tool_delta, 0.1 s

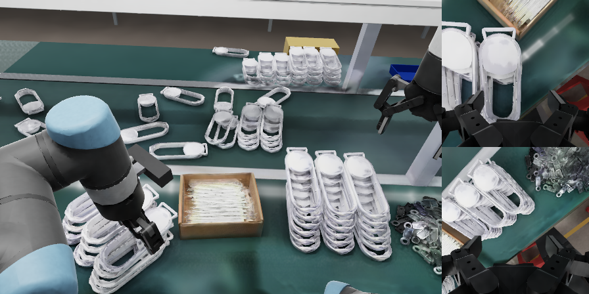R 335 330 412, -2 100 -2, 72 0 -69, 85. L -139 512 338, 8 99 10, 74 0 -67, 85. Camera 632, 2 65 76, 100 -3 0

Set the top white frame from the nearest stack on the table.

R500500500 L499501505500500500460
